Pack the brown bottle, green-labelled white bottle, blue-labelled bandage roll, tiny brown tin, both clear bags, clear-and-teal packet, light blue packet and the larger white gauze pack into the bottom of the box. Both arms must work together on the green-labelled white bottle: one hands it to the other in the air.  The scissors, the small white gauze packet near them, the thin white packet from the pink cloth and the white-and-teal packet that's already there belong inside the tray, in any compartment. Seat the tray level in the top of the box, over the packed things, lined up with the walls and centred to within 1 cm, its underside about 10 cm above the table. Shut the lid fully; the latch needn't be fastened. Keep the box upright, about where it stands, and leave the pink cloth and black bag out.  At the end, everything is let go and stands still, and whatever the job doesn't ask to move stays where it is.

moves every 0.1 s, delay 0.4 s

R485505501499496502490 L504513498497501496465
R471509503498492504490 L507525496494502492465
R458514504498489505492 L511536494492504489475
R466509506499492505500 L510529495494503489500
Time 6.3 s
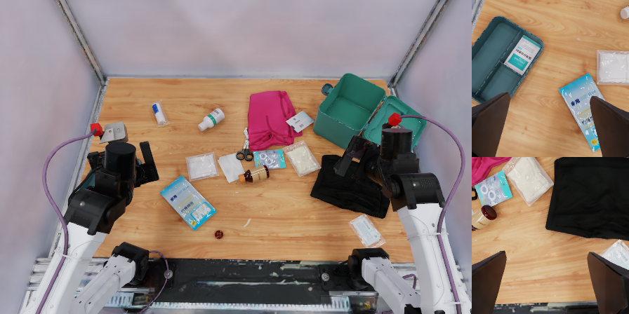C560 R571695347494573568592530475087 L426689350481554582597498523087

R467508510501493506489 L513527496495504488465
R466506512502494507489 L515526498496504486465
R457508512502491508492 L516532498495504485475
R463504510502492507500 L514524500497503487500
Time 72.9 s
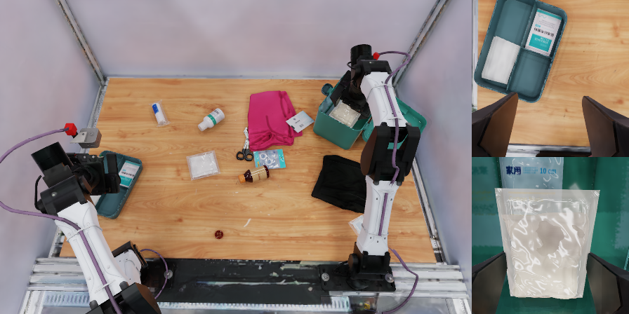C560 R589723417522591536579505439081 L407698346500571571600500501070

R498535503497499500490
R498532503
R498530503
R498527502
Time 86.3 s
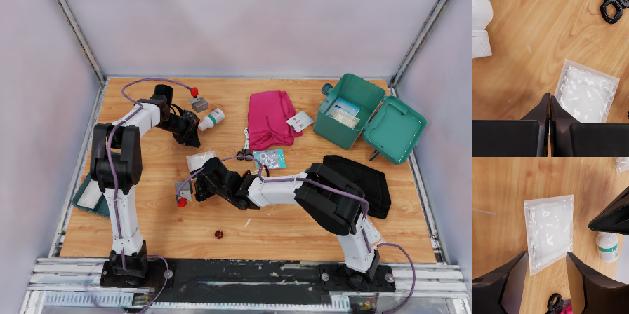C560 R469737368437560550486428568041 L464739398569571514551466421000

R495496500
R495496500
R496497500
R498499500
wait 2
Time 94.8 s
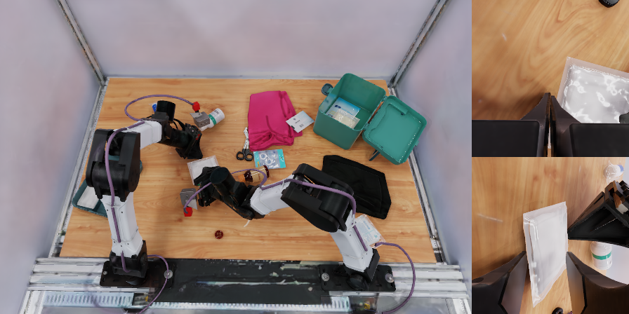C560 R468742369431548553487419557041 L466746391570569518550470419000

R500489501499502498488 L497474500493499501500
R500487502498502497490 L496463509494500500500
R499486502497501497491 L496456518497500500500
R498484501497501497493 L495455520
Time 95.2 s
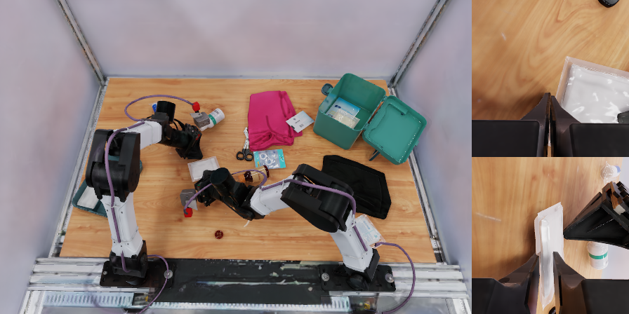C560 R468741369431547554486417555012 L466745390569570517551470419000

R498485501497501498494 L494464512
R497479502498501499494 L495477502496500499500
R496473503499501500495 L497488494496500499500
R496467503 L499493491496500499500
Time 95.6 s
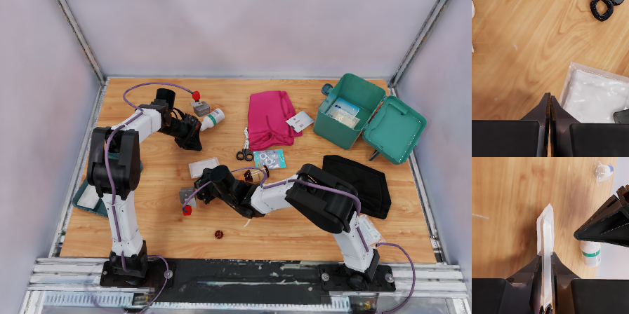C560 R468738370432548555486417554007 L466737396569571515551469420000

R495463503 L500492495
R493460504501501504495 L501491497
R491462505502501505495 L501491499
R489460506503501507495 L501490500
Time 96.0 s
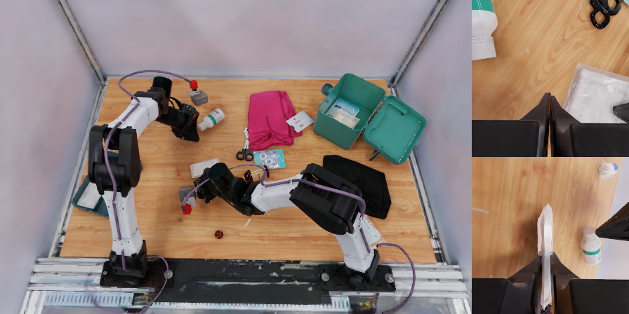C560 R469737369434552554482419556007 L464731398568572514551467421000

R488457507503501508495 L501490500
R487455507504501508495 L501490500
R487452508504501509495 L501490500
R486451508505500510495 L501490500
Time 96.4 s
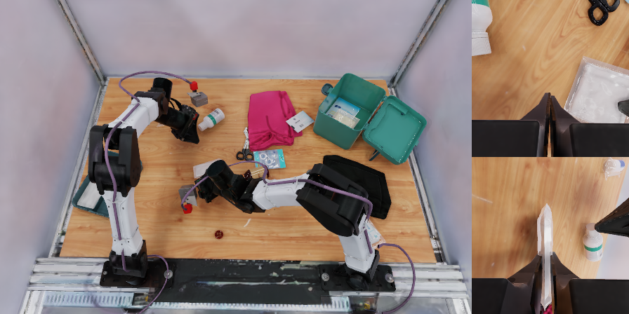C560 R471736368436557552479422559007 L464732397568572513551466421000

R486452507505500510495 L501490500
R486455507505500510494 L501490501
R485458507505500509494 L501490501
R485459507505500509494 L501491501
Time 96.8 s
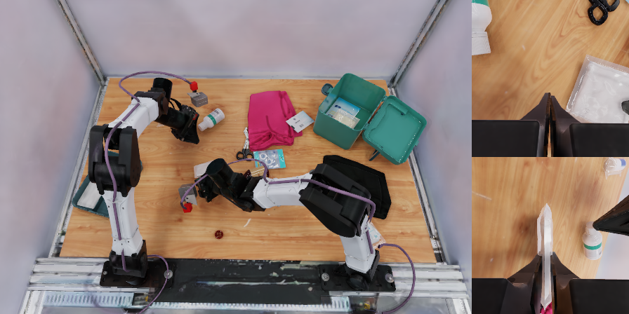C560 R471734368437558552478423560007 L464732397568572513551466421000

R484460507505500509494 L501492501
R484460507505500510494 L502492501
R484460507505500510494 L502492501
R485460507505500510494 L502492501
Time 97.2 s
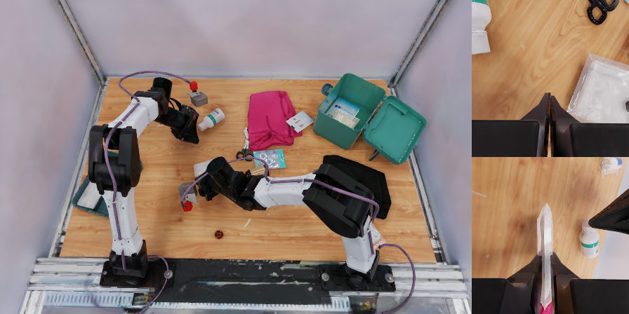C560 R471732368437558552478423560007 L464732397568573512551465422000

R485460507505500510494 L502492501
R485460507505500510494 L502492501
R485460507505500510494 L502492501
R485460507505500510494 L502492501
R486463506505500509494 L502492501
R490473504503500507494 L501492501
R494487501502500504494 L501493501
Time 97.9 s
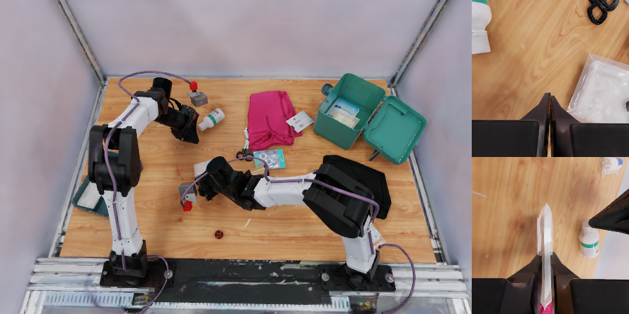C560 R471732368437558552478423560007 L464732397568573512551465422000

R497499500 L501495500
R497502499 L500496500
R497502499 L500496500
R497502500 L500496500
